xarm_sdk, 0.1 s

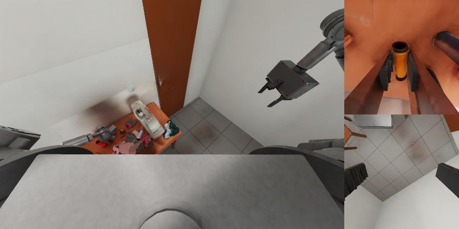R 427 -526 633, -1 -1 -100, 100 0 -1, 96. L 418 635 18, 12 18 -98, -85 53 0, 18. Base. Camera 62 -1 1038, 53 0 -85, 0 -100 0
right.set_servo_cartesian([427.3, -526.3, 633.2, -179.3, 0.4, 90.3])
right.set_gripper_position(850)
left.set_servo_cartesian([417.9, 635.4, 18.1, -179.9, 12.5, -122.3])
left.set_gripper_position(158)
base.move(0.0, 0.0, 0.0)

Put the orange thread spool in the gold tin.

right.set_servo_cartesian([427.2, -526.2, 633.3, -179.2, 0.4, 90.3])
left.set_servo_cartesian([418.1, 634.4, 44.6, -179.9, 12.5, -122.4])
left.set_gripper_position(97)
